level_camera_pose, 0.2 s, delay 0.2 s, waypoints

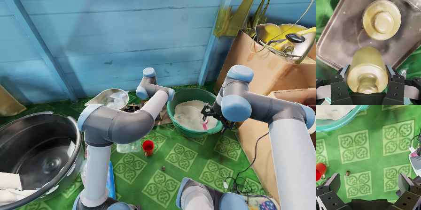R 271 568 381, -3 100 -4, 76 -1 -65, 85. L -12 811 776, 13 98 12, -70 0 71, 49. Camera 1008, 1 75 66, 100 -1 0
R568642345497600496576499435085 L497703444513598512430500571049

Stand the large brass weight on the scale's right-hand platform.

L497704444512598512430500571072
